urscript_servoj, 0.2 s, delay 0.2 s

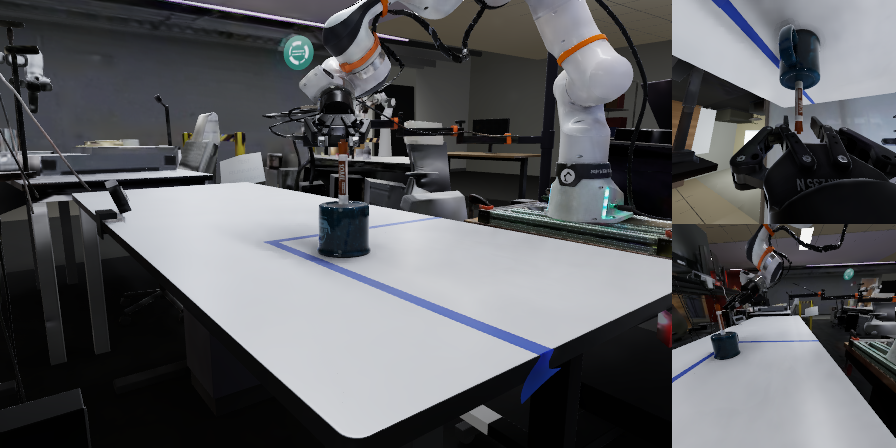R joints -38 27 13 -107 63 119 -126, 655 -107 195, 43 72 -55, -86 50 -2, 45. Camera 1140 661 218, -52 -83 -19, -85 53 -1
servoj([-0.6591, 0.4646, 0.2315, -1.8755, 1.0962, 2.0724, -2.2074])
rq_move(125)

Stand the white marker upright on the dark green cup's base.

servoj([-0.6943, 0.3983, 0.2031, -1.8913, 1.0395, 1.9981, -2.1655])
rq_move(128)
